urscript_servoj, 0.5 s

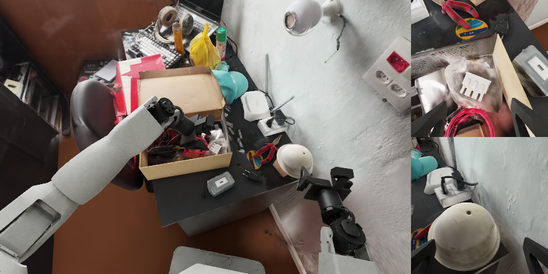R joints 31 -3 -2 125 -5 -25 1, 444 -240 179, 93 2 -36, 1 -100 -3, 89. L joints 16 42 -32 -99 -1 22 68, 512 130 148, 3 -67 -74, -100 -3 -2, 65. Torso joints -241. Base. Head 10 59. Camera 150 70 790, 50 9 -86, 17 -98 0
servoj([0.5469, -0.0582, -0.0433, 2.1884, -0.0918, -0.4411, 0.0141]) # right
rq_move(2) # right
servoj([0.2817, 0.7284, -0.5529, -1.7208, -0.0138, 0.3826, 1.1863]) # left
rq_move(71) # left
set_torso([-0.241])
set_base([0.000, 0.000, 0.0000])
set_head([0.1774, 1.0314])

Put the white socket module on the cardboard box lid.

servoj([0.4401, 0.6844, -0.6807, -1.5859, -0.0693, 0.2589, 1.3693]) # left
rq_move(72) # left
set_base([0.000, 0.000, 0.0001])
